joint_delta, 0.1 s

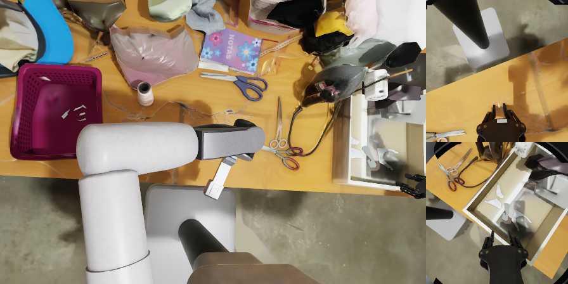R joints 46 106 -73 -75 51 9 60, 291 -605 145, 35 24 -91, 56 -83 0, 39. L joints -90 13 121 -88 18 -30 -55, 353 8 11, 0 0 -100, 33 94 0, 21. Camera 262 210 862, 14 -21 -97, 6 -97 22

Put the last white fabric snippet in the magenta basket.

R500500500500500500500499 L502498501503502501501499
